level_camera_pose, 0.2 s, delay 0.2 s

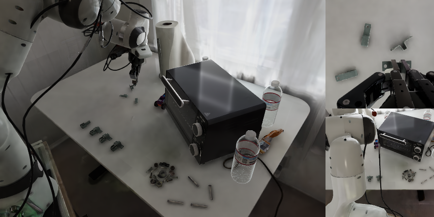R -193 586 978, -23 97 3, 20 1 98, 11. Camera 647, -5 62 78, 100 9 0
R452646494477597503520501598011

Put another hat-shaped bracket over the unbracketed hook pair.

R439644478480598499493500600000
